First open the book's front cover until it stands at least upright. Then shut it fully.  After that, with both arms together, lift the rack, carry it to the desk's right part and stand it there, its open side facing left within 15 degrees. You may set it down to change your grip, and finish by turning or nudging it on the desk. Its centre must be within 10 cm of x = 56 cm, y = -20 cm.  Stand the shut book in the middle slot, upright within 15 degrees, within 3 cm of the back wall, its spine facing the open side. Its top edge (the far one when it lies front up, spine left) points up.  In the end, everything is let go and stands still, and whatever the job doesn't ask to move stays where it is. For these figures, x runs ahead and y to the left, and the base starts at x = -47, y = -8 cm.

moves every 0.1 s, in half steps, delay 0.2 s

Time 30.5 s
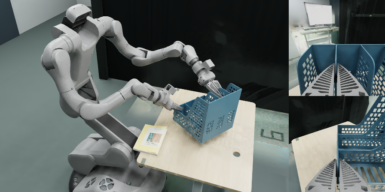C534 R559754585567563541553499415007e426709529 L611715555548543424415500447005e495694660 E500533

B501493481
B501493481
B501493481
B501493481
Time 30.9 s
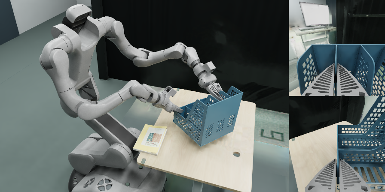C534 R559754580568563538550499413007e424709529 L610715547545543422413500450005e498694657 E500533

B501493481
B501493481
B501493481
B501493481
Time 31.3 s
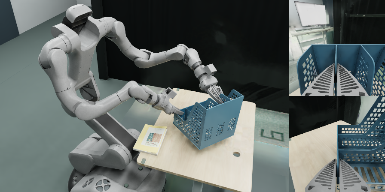C534 R559754574570563535546499411007e422709529 L608715539542543420411500454005e501694653 E500533

B501492480
B500492481
B500492481
B500493481
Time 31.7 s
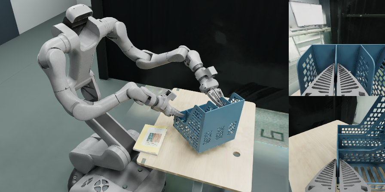C534 R559754568571563532542499409007e420709528 L607715531538543418409500458005e504694650 E500533

B500493481
B500493481
B500493480
B500492480
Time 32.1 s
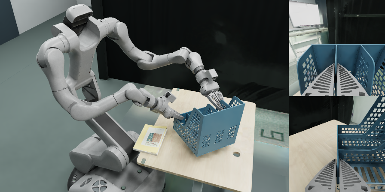C534 R558754562572563529539499408007e418709528 L605715524535543417408500461005e507694646 E500533

B500492480
B500492481
B500493481
B500493481
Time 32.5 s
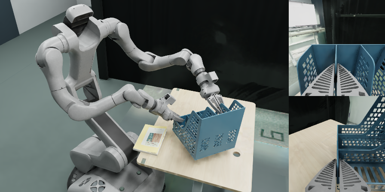C534 R557754557573563527535499406007e416709528 L603715517532543416407500465005e509694643 E500533

B499493481
B499492481
B500492481
B500492481
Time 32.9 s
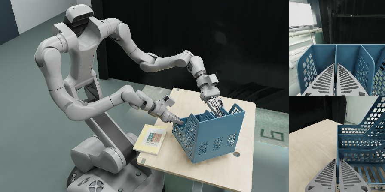C534 R556754551574563524531499405007e413709528 L600715509528543414405500469005e512694639 E500533

B500492481
B500493481
B500493480
B500493481
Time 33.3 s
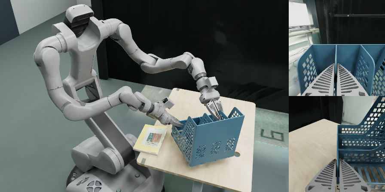C534 R555754546575563521527499404007e411709529 L597715502525543413404500472005e514694635 E500533

B500493481
B500492481
B500492481
B500492480
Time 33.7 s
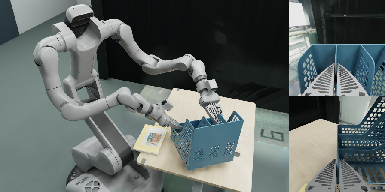C534 R554754541576563518524499403007e409709529 L593715495522543412403500476005e516694632 E500533

B500492481
B500493481
B500494486
B500496492
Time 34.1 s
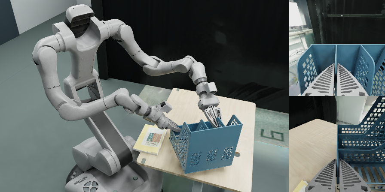C534 R552754535577563515520499402007e407709529 L590715488518543412402500480005e518694628 E500533

hold
hold
hold
hold
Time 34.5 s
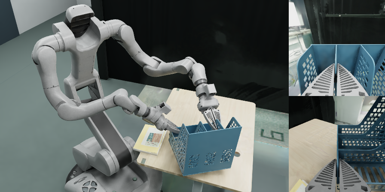C534 R551754533577563514518499402007e407709530 L589715486517543411402500481005e519694626 E500533

R508502506500504500494 L500502500500506500496
R514506514500508500494 L500506500500510500496
R519508518500510500494 L502510501502512501496
R522508518500512500494 L503508503500512500496
R522506518500512500494 L503506503500512500496
R522508518500512500494 L502508501500512500496
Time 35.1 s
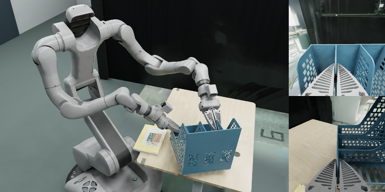C534 R555755536578563508511499401007e409709536 L588716486510543410401501490005e522691627 E500533

R523506516500512500494 L503506503500512500496
R521506515500510500494 L503506503500510500496
R523506516500510500494 L503504503500510500496
R524506515498512499494 L503506503500512500496
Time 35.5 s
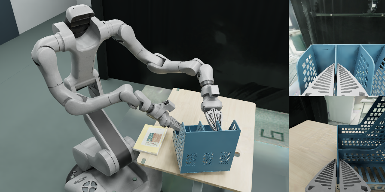C534 R558756539578563503504500400007e412708544 L588718486503543410400501497005e525687627 E500533

R523504516498512499494 L503504503500512500496
R523504516500512500494 L505504504500510500496
R526504516500512500494e519486521 L506506505500510500496
R526504516501510498494e518488513 L505506504500510500496
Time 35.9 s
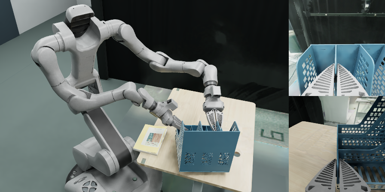C534 R562758541578563496496499400007e416706551 L588719486495543410400500506005e528684625 E500533

R525504513498510499494 L506504505500510500496
R524504515498510499494 L505504504500510500496
R521504515498510499494 L503506505502510501496e522468489
R517502511500506500494e513490500 L503504503500506500496e518470494
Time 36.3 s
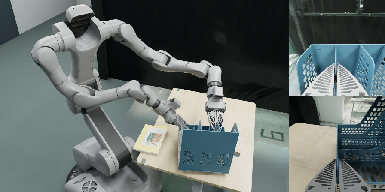C534 R567759544577563490487499401007e419703556 L588721487488543410401500514005e531680623 E500533

R516500508501506498494e513494490 L507500504500504500496
R516504503 L506502502499504502496
R516506503498506499494 L504502501499506502496
R515506504498506499494 L502504501
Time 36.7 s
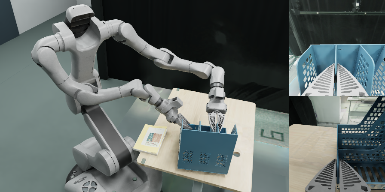C534 R570761546576563486482500402007e423700557 L588723488483544412402500519005e534675620 E500533

R512504505498504499494e514492493 L501502498500504500496
R510506503497504500494e511494486 L498504499500504500496e513476490
R508504499 L500500497e512474495
R508500499 L512496502
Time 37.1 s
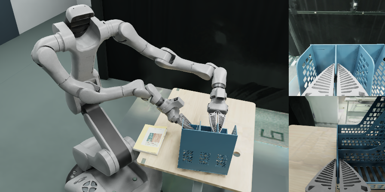C534 R572762547576563483478500402007e424698558 L587724488480544413403500523005e535673618 E500533

R506504499 L509502502497500500496
R504506501 L506506499
R504506501501502498494e504502480 L500506497
R504506501e505502475 L500506497
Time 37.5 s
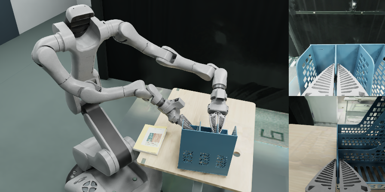C534 R572764547575563482477499403007e426698557 L588725489479544412403501524005e536670618 E500533

R502508494 L501506496e506486492
R501510496 L498508496e508484491
R506504499 L509500502
R504504498 L507502501
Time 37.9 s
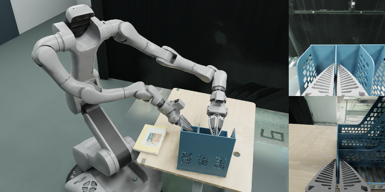C534 R573766548575563482477500403007e426698554 L587728488478543413403501525005e537670616 E500533

R503506497e504500483 L504504498
R503508497e505500478 L503506497
R502504494497500500540 L501502496499500502540
R500502497499500502540 L500502497502500501540
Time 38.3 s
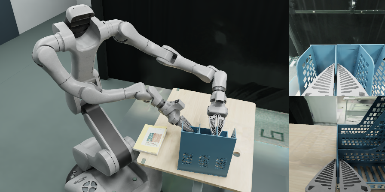C534 R573767548576563482477500403007e426698553 L588729489479543412403501524005e537669616 E500533

R504496495498500499532 L497506500502500501533
R505494491498500499510 L495512503503500503511
R505494491 L496514505503500503505
R502496494 L496514505
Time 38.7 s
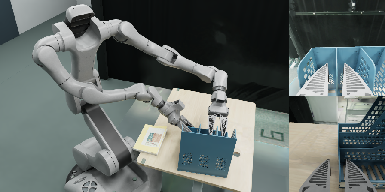C534 R573768549575563482477500403048e427698552 L588727488479542412403502524047e537668615 E500533

R503498497 L497510503
R503496497 L496508502
R503496500 L497504500
L499504502
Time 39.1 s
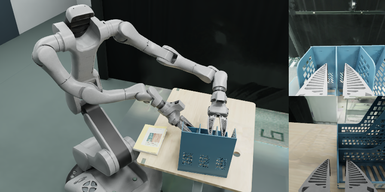C534 R573768548575563482477500403049e427698552 L588728488479543412403501524050e537668615 E500533

hold
hold
hold
hold
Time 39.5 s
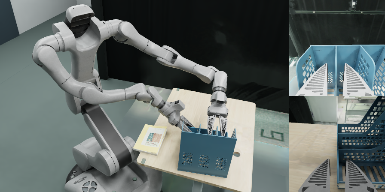C534 R573768548575563482477500403049e426698551 L588729488478543412403500524050e537668617 E500533

R492480501 L504488517
R483462504 L507476532
R468448507501500498500 L513462553
R460438508 L515456567
R444436498501498496500 L501464584499494507500
R435436490501496493500e437542466 L483472592497492513500
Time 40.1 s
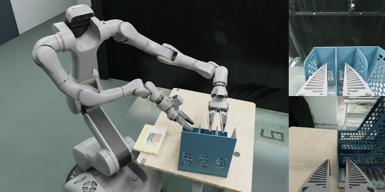C534 R569755548577561481477499403049e421702549 L590721497478543412403501524050e536667625 E500533

R418450474498494490500e415548453 L445516600496486523500e457492628
R409454459496492486500 L420540600493480533500e436496639
R407468446497494487500 L402566606496480536500
R441492464498498493500 L426562574501488524500e445504585
